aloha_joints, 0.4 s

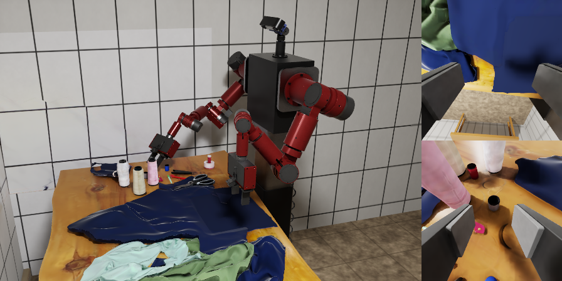R joints 135 -86 29 65 17 -48 -146, 570 -196 66, 64 31 -70, 43 -90 0, 45. L joints -114 -89 106 -116 -11 138 -23, 379 438 162, 1 0 -100, 1 -100 0, 78. Camera 945 1678 875, -32 -88 -34, -94 34 0
[-1.989, -1.553, 1.853, -2.032, -0.189, 2.413, -0.403, 0.99, 2.353, -1.499, 0.506, 1.137, 0.294, -0.840, -2.555, 0.57]

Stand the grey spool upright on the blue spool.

[-1.989, -1.553, 1.853, -2.032, -0.189, 2.413, -0.403, 0.99, 2.361, -1.516, 0.495, 1.076, 0.303, -0.799, -2.561, 0.55]
